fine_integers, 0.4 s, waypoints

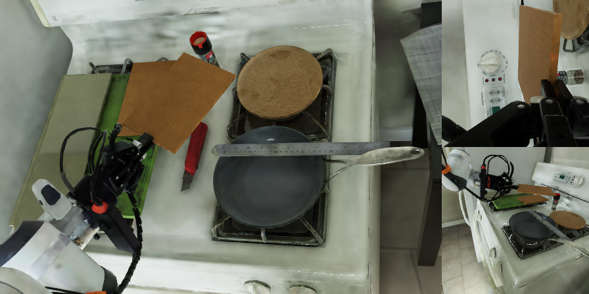R 582 100 177, 78 -61 -16, -10 12 -99, 7. Camera 109 -230 901, 50 22 -84, -5 -96 -28
58233,10008,17685,-8496,18361,-15425,676

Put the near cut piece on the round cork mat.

70805,-1410,17307,-5494,23223,-15973,19
